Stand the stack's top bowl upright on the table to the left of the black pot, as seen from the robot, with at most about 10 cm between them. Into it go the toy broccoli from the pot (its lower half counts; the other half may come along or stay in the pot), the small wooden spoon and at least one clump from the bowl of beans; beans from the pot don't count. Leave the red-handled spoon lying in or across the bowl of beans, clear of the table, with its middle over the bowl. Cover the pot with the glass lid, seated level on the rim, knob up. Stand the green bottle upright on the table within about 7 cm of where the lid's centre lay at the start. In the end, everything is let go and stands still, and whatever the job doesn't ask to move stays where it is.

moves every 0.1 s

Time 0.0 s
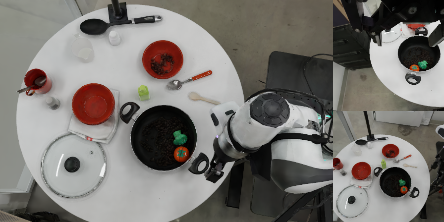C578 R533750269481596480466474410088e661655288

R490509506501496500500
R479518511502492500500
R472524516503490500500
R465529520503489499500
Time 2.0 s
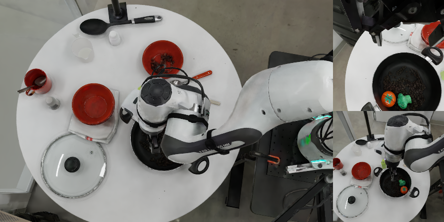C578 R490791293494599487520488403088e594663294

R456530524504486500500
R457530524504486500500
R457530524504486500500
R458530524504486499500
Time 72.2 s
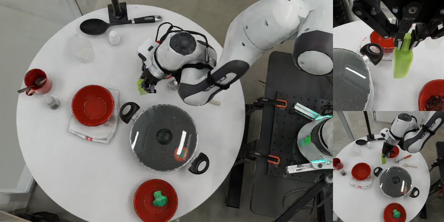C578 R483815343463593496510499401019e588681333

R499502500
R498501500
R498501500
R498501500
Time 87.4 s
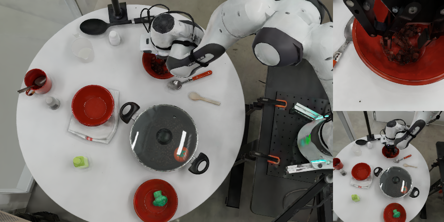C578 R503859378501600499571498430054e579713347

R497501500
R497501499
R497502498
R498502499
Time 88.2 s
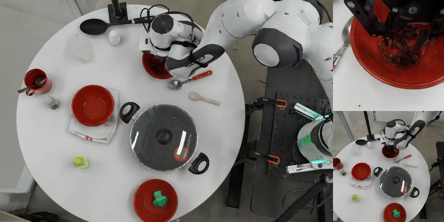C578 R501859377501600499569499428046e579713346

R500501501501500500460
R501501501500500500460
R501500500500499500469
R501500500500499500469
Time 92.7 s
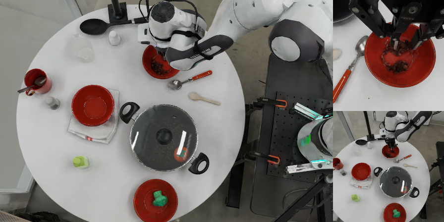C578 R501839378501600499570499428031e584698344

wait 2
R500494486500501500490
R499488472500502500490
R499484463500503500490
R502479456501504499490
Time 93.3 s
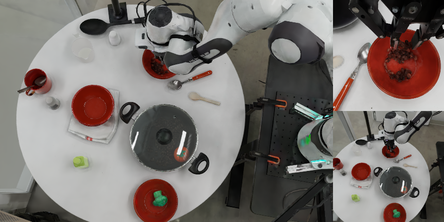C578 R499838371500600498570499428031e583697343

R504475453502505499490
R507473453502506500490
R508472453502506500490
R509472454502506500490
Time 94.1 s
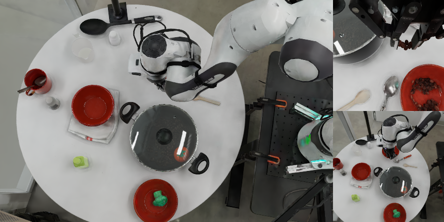C578 R496827343501600498565498424031e582685330

R509474456502506501490
R509474456502506501490
R509474457501506501490
R509476456501506501490
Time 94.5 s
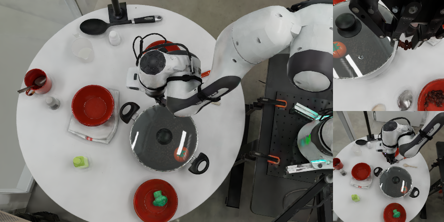C578 R495821329501600498562498422031e583680324

R509477456502506500490
R509479457502506500490
R509482456502505500490
R510484456502504500490
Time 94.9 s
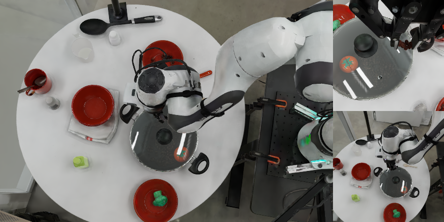C578 R493817315500600498560498420031e583676318

R510485457502503500490e506483472
R510488456502503499490e505485472
R509489456503503500490
R508491459503503500490
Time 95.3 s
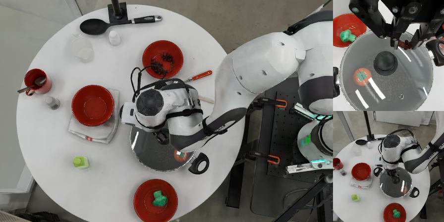C578 R493815299500600497560498420031e582675311

R508494461503503500490
R508496462503503500490
R507497462503503500490
R506501462503503500490
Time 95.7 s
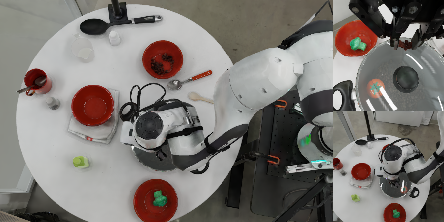C578 R493815284500600497559498420031e581674306

R505504462503503500490
R503507463503502500490
R501513464503502500490
R498517465503502500490
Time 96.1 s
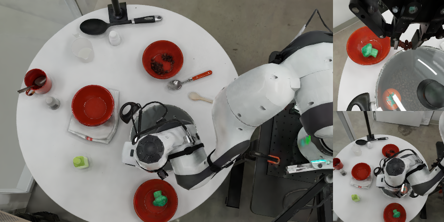C578 R494816270501600497559497419031e578675300

R495520466503502501490
R494523466503502501490
R493525466503502501490
R492526466503502502490
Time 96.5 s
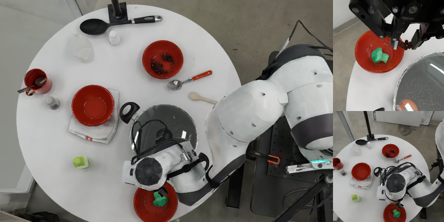C578 R494822257503600497559496419031e573680295

R491528467503502502490
R490530467503502503490
R490530468502501503490
R490533469502501503490
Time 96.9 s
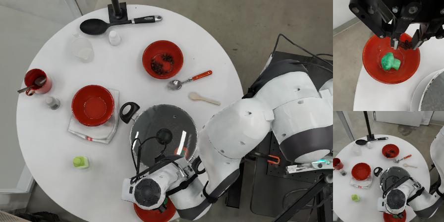C578 R493830245503600498559497419031e568687289

R490536471502501503490
R489537473502502503490
R490541483502502503490
R491542493502502503490
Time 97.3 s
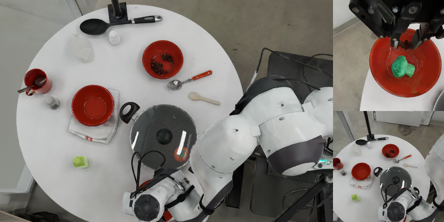C578 R493840236503600498558496419031e563695284

R491540501502501503490
R491535504502501503490
R491526504502501503490e493519489
R492520503502501503490e495515489
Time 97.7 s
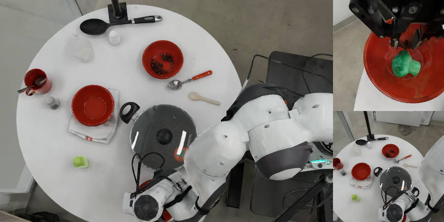C578 R492850236503600498558497419031e560703282

R493516502502501503490
R495514502502501503490
R495513502502501503490
R496512503501501503490
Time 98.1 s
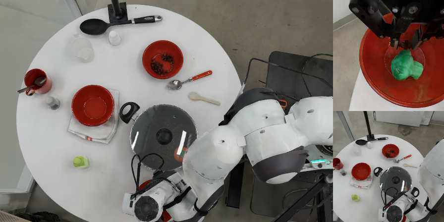C578 R492854236503600499559497419031e559706280

R496509503501502503490
R496508503501502502490
R496509503502501502490
R496508503502501502490
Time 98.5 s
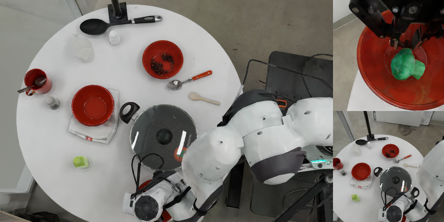C578 R492856236503600499558497419031e559707280

R497507503502501502490
R497504503502501502490
R497502503501501503514
R497501504501501503512
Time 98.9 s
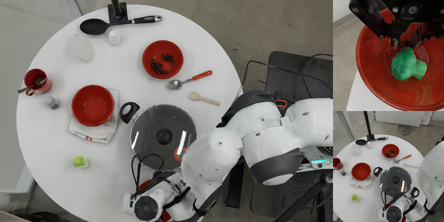C578 R491857236502600498558497419034e558708280

R497501504502501502512
R499501503502501502505
hold
hold
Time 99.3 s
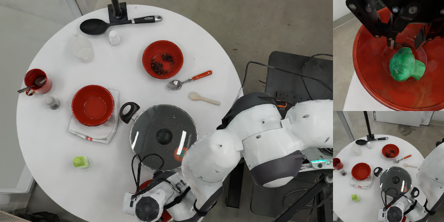C578 R491858236501600500558499418043e558708279

hold
R501499502
R501499502
R501499501
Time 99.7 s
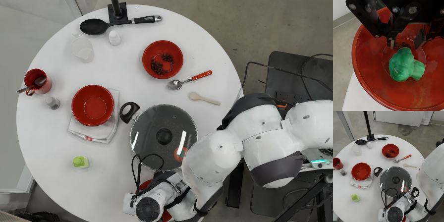C578 R491858237500600500558500418043e559708278

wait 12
R501484501
R501469500
R502449502499501499500
R504434505500502499500
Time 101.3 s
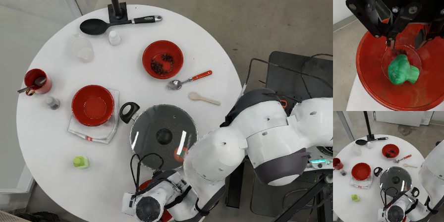C578 R489849236498600499558500418043e561702280

R510436516501503498500
R516444526501503497500
R523451538501503496500
R528454546500503496500
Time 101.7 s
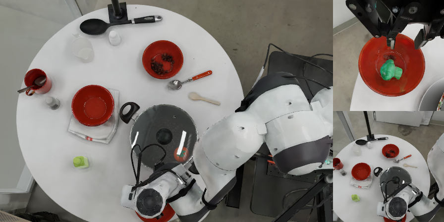C578 R490833244497600500555502416043e567689286

R528460548500503496500
R527464545500502496500
R524469540499501497500
R523473537499501497500
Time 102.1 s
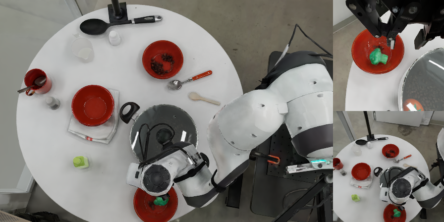C578 R496823259498600501552502414043e575678293

R522476537499501497500
R520477536
R519480537498501498500
R518482538
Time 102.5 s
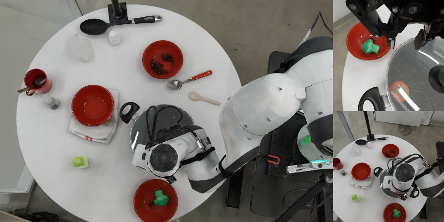C578 R502818272500600501550501413043e582672297

R517483538498501499500
R516486538
R515489538498501500500
R514491537
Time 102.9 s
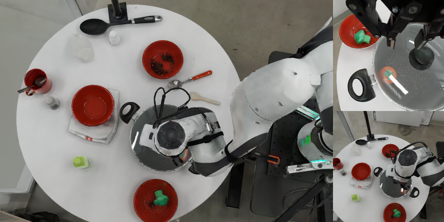C578 R507815286501600502548501412043e587668301

R513493538498501501500
R512494539
R511495539498501501500
R511496540
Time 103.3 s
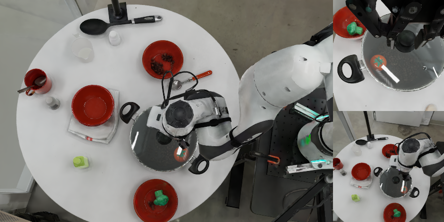C578 R513815299501600502546501411043e592665305

R510498541498501501500
R509499541
R509502542498501501500
R508505542498501501500
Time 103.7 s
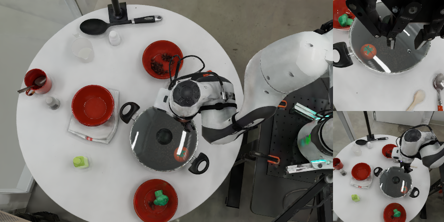C578 R518816313502600501544500410043e594665309

R508507541498501501500
R507511540498501502500
R506515540498501502500
R505518539
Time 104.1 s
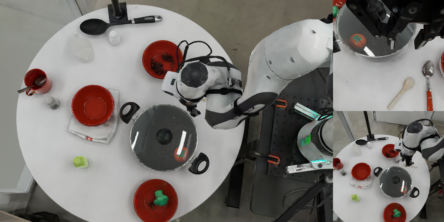C578 R523818326501600501542501409043e596665313

R504523539498501501500e487514518
R503525540e485517520
R502527539498501501500
R500528539
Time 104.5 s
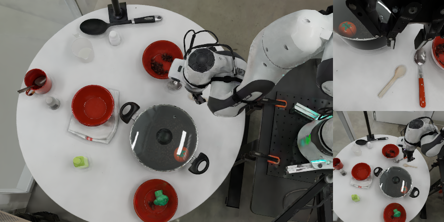C578 R529824337502600501540500408043e594668318

R499530541498501501500
R498531542
R497532543499501501500
R496532541
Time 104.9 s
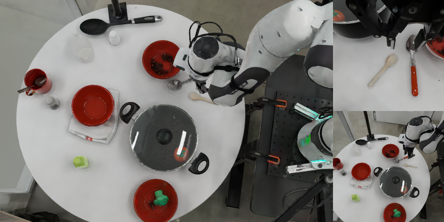C578 R533831348502600500537500407043e592672324

R495529537499500501500
R494526532
R492520524
R490520519500499501500
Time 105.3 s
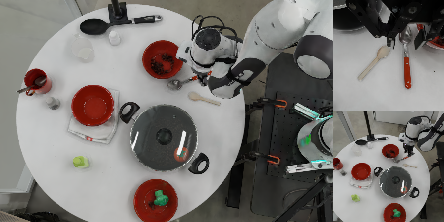C578 R535836355502600499536499407043e591677330

R489520515
R489520513
R490520512
R490519512
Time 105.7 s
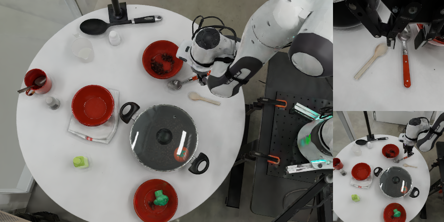C578 R535840357501600499535498406043e589680332

R490518512
R490518513501498501500
R490517512
R490514511
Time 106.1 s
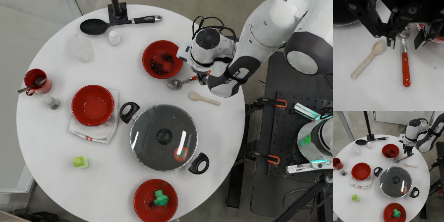C578 R535842358501600499534499406043e588682333

R490512510
R490510509
R490508509
R490508509
